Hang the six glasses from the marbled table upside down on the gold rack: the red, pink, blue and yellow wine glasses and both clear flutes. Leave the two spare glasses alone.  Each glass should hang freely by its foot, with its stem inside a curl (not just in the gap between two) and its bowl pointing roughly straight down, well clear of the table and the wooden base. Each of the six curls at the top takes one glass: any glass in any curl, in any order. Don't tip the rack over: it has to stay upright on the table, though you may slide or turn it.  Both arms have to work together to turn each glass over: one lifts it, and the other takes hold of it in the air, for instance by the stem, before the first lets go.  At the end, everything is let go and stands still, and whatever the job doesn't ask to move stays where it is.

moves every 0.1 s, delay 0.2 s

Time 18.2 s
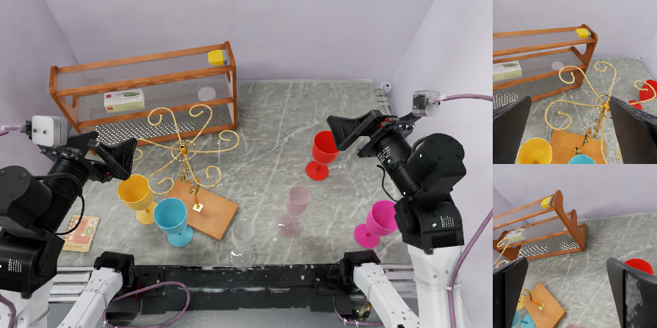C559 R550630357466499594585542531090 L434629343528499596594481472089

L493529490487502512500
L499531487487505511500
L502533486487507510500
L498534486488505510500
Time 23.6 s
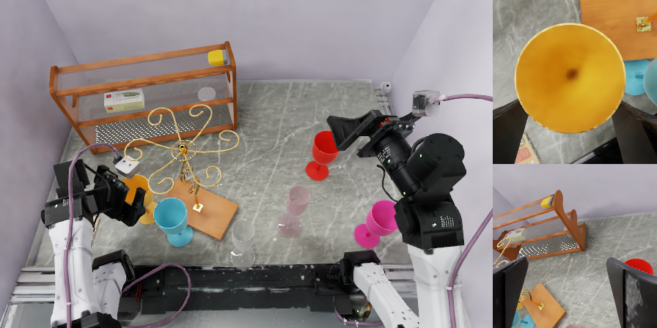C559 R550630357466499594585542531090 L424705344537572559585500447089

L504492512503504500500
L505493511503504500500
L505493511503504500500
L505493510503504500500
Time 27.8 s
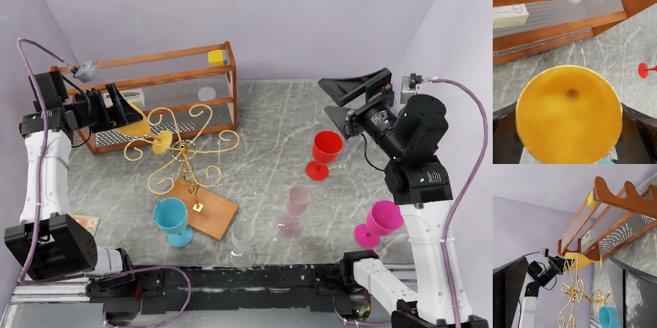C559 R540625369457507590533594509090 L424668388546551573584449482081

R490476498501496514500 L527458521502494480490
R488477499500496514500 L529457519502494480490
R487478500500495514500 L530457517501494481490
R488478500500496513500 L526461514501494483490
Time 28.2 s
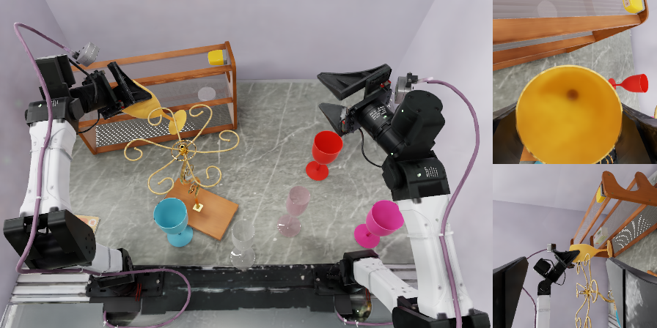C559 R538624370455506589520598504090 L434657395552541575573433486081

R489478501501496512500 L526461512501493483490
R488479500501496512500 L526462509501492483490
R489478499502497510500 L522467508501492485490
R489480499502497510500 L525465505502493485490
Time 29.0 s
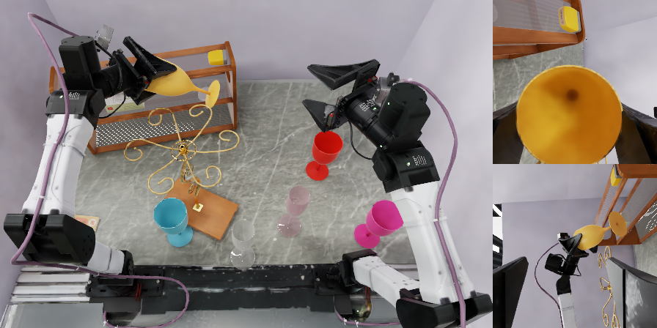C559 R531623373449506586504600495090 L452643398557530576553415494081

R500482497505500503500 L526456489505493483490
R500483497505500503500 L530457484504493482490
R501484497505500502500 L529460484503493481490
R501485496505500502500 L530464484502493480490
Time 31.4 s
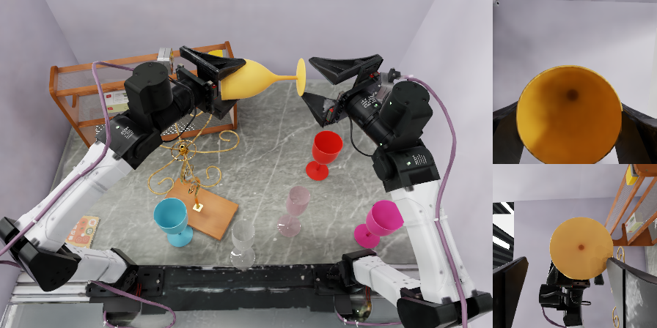C559 R530618372449500586500600500090 L495621376566505575503400503081

R500503501 L493492500503497497490
R500502501 L494492500503497497490
R500502501 L496494500502498498490
R500502500 L498497501
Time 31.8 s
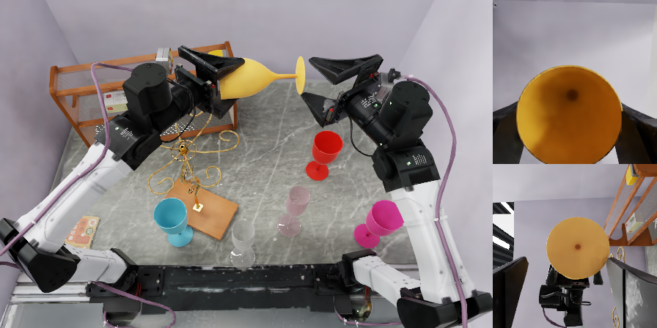C559 R530618372449500586500600500090 L495620375565502576502400502081

R500502500
R500502500 L501503501
R500502501 L501503501
L501503501
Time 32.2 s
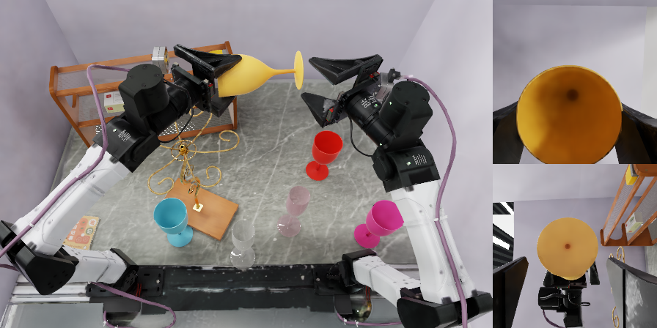C559 R530618372449500586500600500090 L494618375564499577500400499081

L501503501
L501503501
L501503501
L501503501
L500503501
L500502501
L500502501
L500502501
L501502501
L501502501
L501502500
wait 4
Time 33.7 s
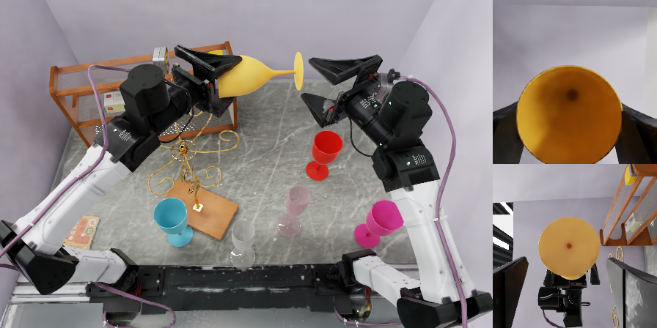C559 R530618373449500586500600499090 L494619376564500577500400500081

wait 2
L504498496500501499490
R501500500 L508497493500503498490
R502500501 L511497490499504498490
R502500501500501500500 L513497487499505498490
L512497488500505498490
L510496489500504498490
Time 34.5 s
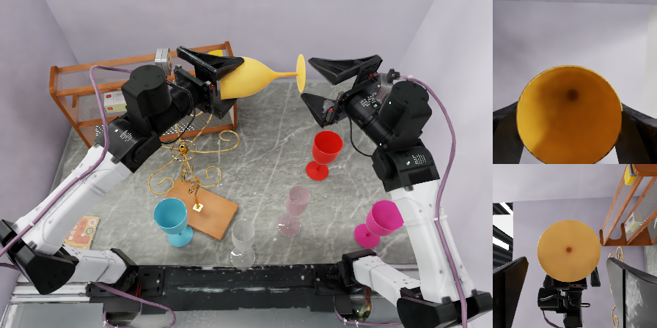C559 R530619373449501586500600499090 L495619374565501576500400501081

L508496491501503499490
L508496491501504499490
L508496491501504499490
L504496494
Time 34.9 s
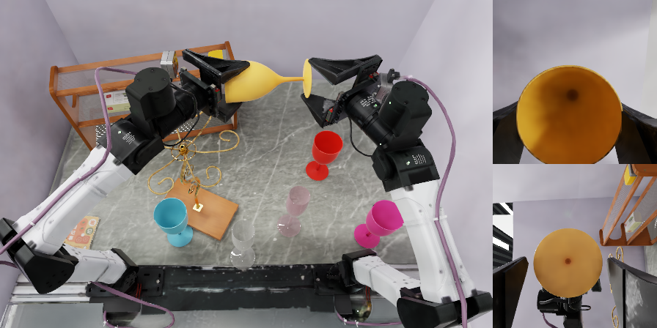C559 R530619373449501586500600499090 L498619372568501574499400502081

L502497496501501499490
L502497496
L502497496
R500499499500500500491 L502497496
R500499500500500500491 L502497496
R500500500500500500473 L502497496
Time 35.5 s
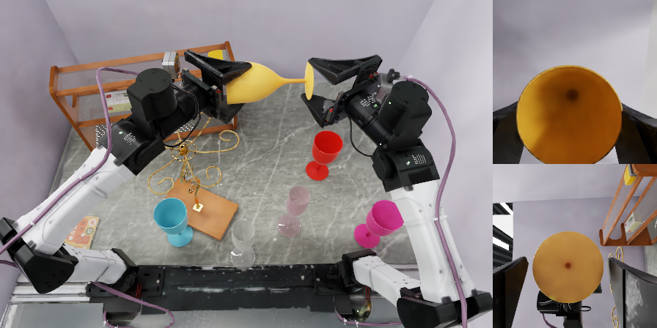C559 R530619373449501586500600499089 L499619371568501573499400502081

R500499499500500500479 L502497496
R500499500500500500485 L501498497
R500499500500500500486 L501498497
R500499500500500500486 L501498497
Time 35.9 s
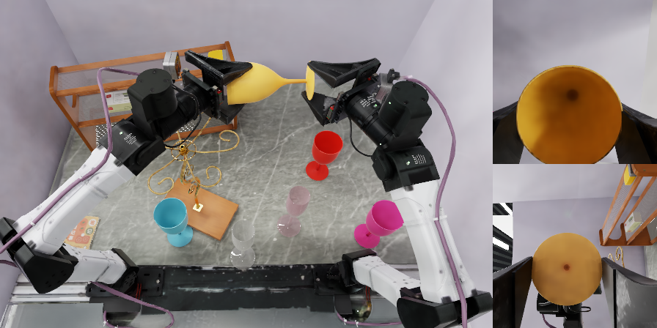C559 R530619373449501586500600499075 L499619371568501573499400502081

R500499499500500500486 L501498497
L500498498
L500498498
L501498498
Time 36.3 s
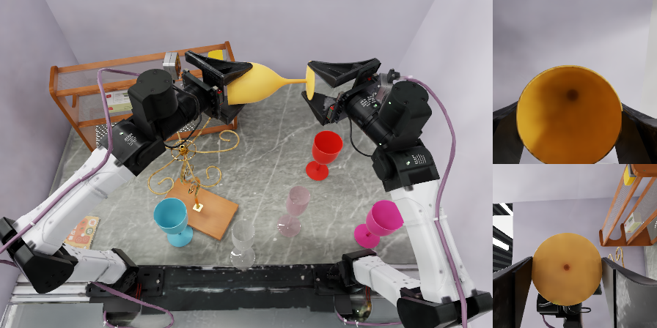C559 R531619373449501586500600499075 L499619371568501573499400502081

L500498498
L500497498
L500497498
L500497498
L500498498
L500497498
L500498498
L500498498
L500498498
L500498499
L500498499
L500498499
L500498499
L500498499
L500498499
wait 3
L500498499501501500514
L500498499501501500509
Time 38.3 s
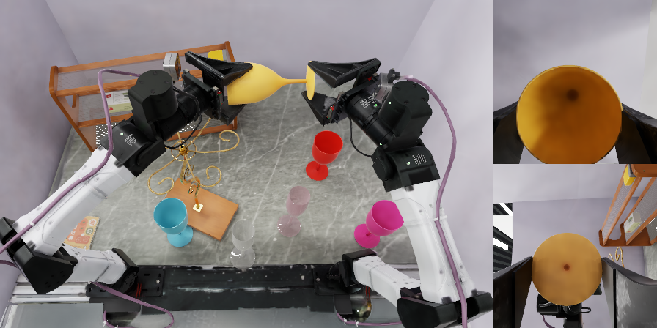C559 R531619373449501586500600499075 L499619371568501573498400502081

L500499499501501500508
L498503503
L490508505497498502500
L482512505496498503500
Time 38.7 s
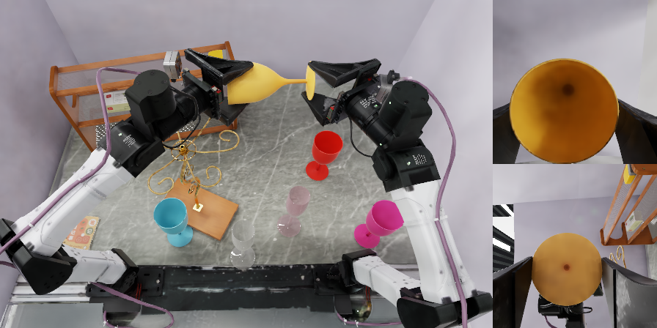C559 R531619373449501586498600497075 L500618369570498571497400500089

L472512504496498503500
L464513503496498503500
R506500503503500493490 L457511503496497503500
R511501504504499488490 L455509502496497503500
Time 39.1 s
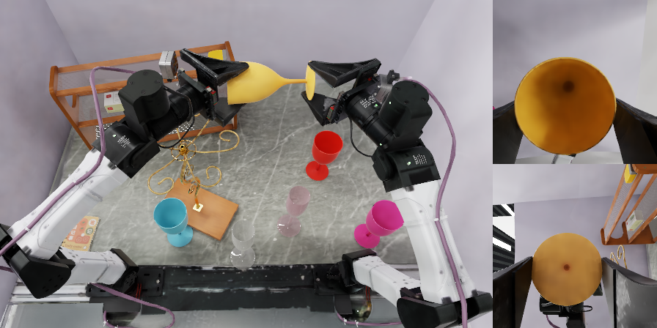C559 R530618372448501586498600498075 L495617368572498570498400499089

R516503508506499481490 L453504500497497502500
R518510513505498477490 L454500497497498502500
R509510509503496482490 L470510499495500503500
R503509508505494481490 L474516501492500504500
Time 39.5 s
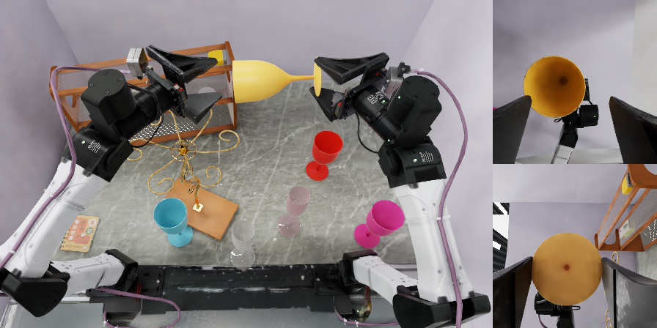C559 R535617374451502587509600503075 L481613367569494572496400495089

R499509508506493479490 L473518502490501504500
R497508511508493476490 L464517502489499504500
R495510515509494474490 L457511500490499503500
R490515515509494473490 L462506495491500503500
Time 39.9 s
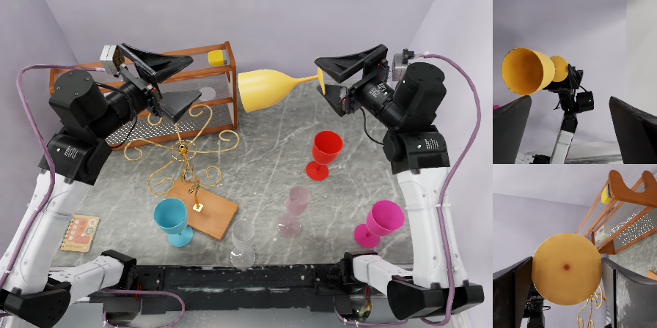C559 R537620378449508586528596507075 L471611365570493571496400493089

R486516514509493473490 L467504493492502502500
R482517512509493472490 L474506494491502501500
R481516511509493472490 L478509496491502501500
R478517509509493473490 L486510499490502500500
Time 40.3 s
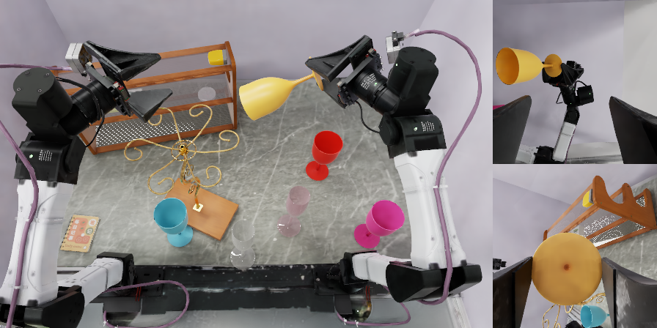C559 R534623383447515583550585517075 L458608364568494573498400493089

R477517507509493474490 L492510502491501500500
R474518504508492474490 L497511505491500500500
R472518502508492475490 L496512508491499499500
R469517500508491475490 L495512510491498499500
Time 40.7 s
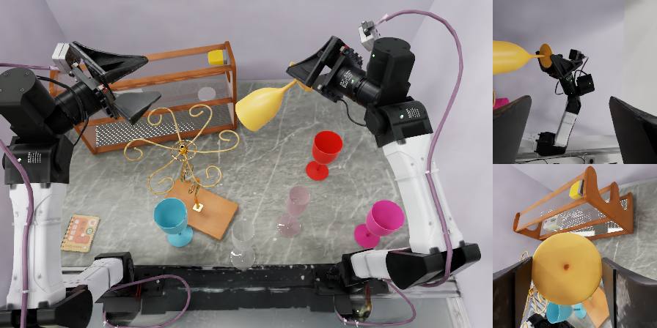C559 R525629385443524579570565530075 L455608361571495570499400494089

R468517497508491476490 L495512511491497499500
R466516495508491476490 L495511511492497499500
R466516494509491476490 L496508508494497499500
R465516492509491476490 L496506506496497499500
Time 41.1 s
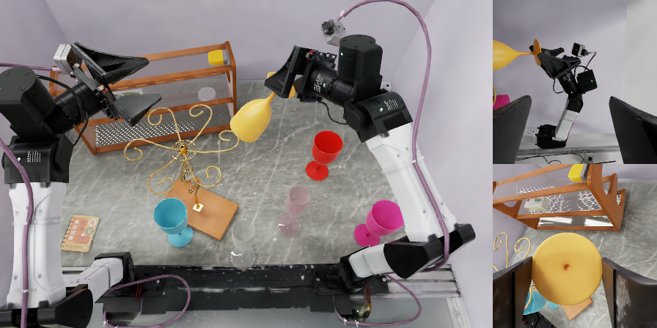C559 R516633383441531574577547542075 L455609361571497570499400497089

R467515491509492477490 L497502503498498500500
R478511495507495483490 L498500502
R482509495506496485490
R486507496505497488490
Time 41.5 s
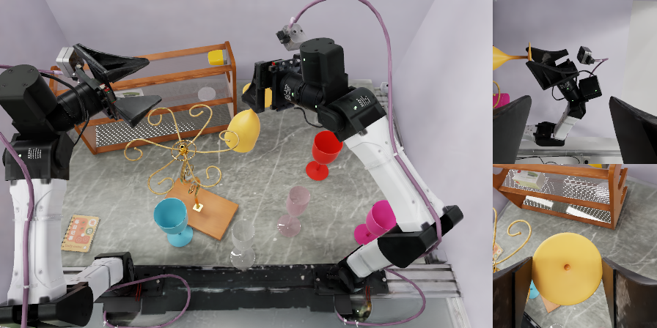C559 R503638379439538569579525555075 L454611363570500571499400502089

R485505496505497489490
R483505494504497491490
R488505497502498493490
R491504498502499494490
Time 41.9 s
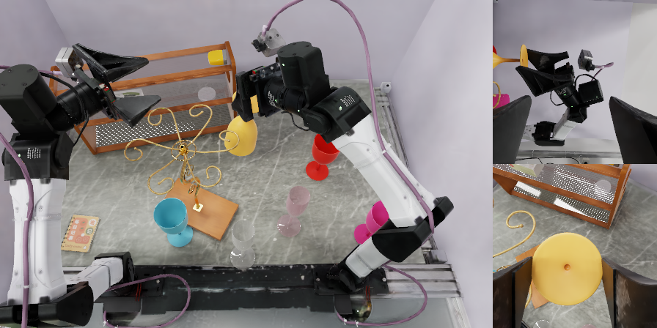C559 R498640377441542568578512561075 L454611363570501572499400502089

R493502499502500495490
R492502497502499496490
R491502496502499496490
R490503497501499497490
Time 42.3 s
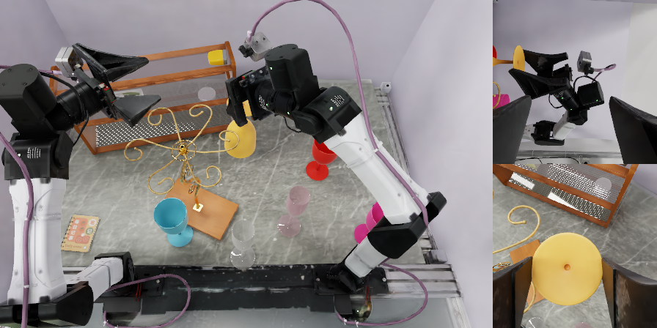C559 R495641376442545568577506563075 L454611363570501572499400502089

R491502498501499497490
R494501500
R496501501
R498500501
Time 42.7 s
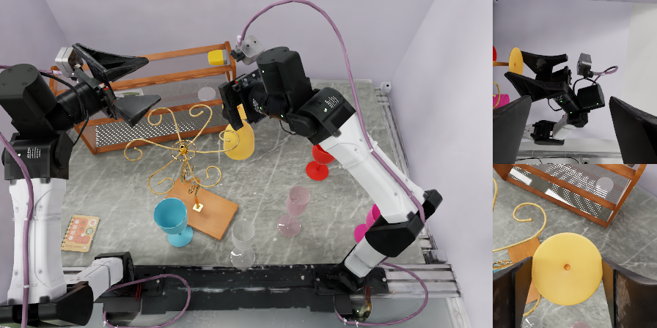C559 R493642375442546567576502565075 L454611363570501572499400502089

R498499501
R498499500
R497499500
R497500500
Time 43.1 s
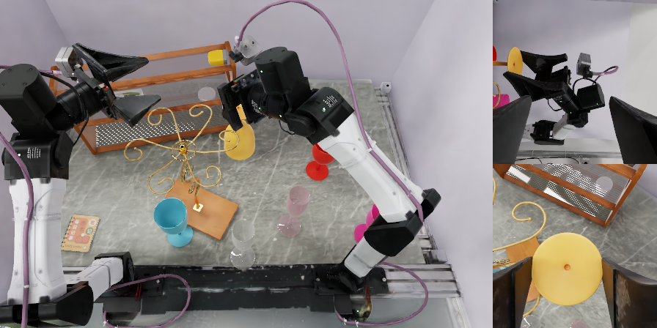C559 R493642375442547567576501565075 L454611363570501572499400502089

R498500500
hold
hold
hold
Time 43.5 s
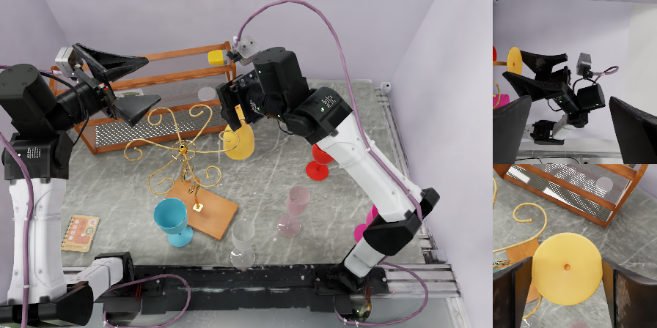C559 R492642375442547567576500565075 L454611363570501572499400502089

R492498497500499502490
R485496494500498504490
R480496491500497504490
R477496491500496503490
R479496492500496503490
R480496491500496502490
R482498490500495501490
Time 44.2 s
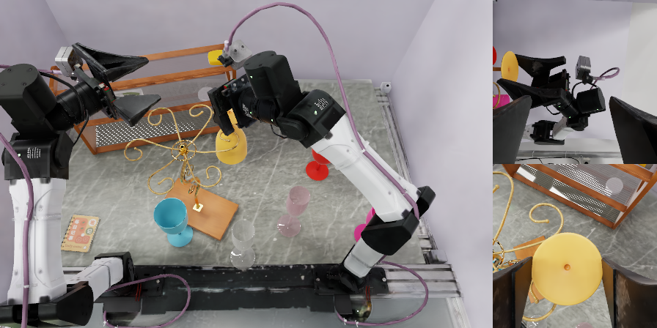C559 R487643372439547564573502568075 L454611363570500572499400502089

R481498488500495501490
R483500487500495500490
R484501485500494500490
R488501483500495500490
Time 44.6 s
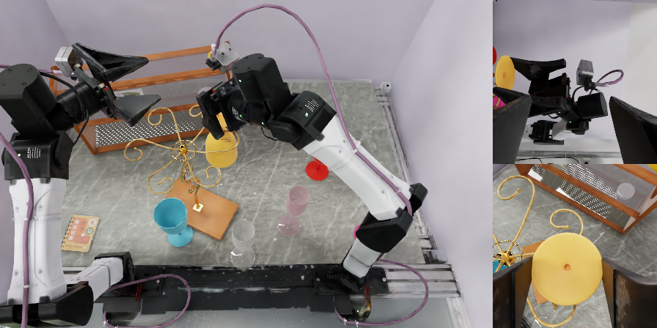C559 R480642368435546561569502572075 L454611363570500572499400502089

R491501482500495500490
R496500481500495501490
R500499480500496501490
R507499480500497502490
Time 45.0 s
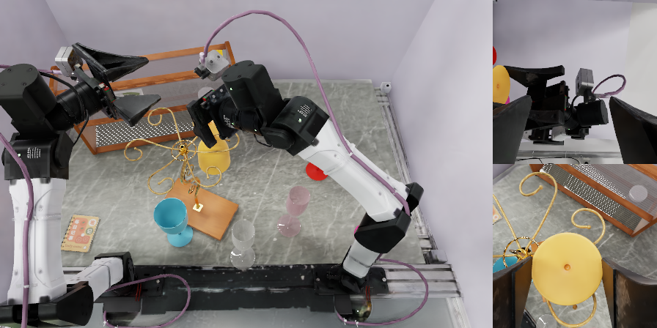C559 R476643363432547557566502576075 L454611363570500572499400502089

R512493479501497503490
R519490481502499504490
R522487484502500504490
R526491490501502503490
